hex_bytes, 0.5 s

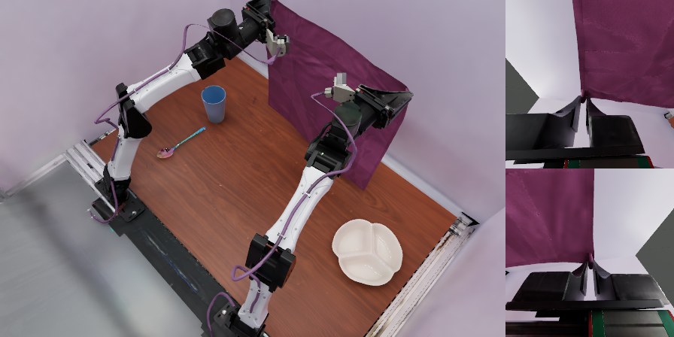R 347 680 597, 72 -15 68, -12 -99 -10, 8. L 45 681 931, 73 -15 66, 10 99 11, 9. Camera 1192, 0 86 51, 100 0 0

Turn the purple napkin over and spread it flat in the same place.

7FC7FF7FD800800800FFF804802801800800800FFF
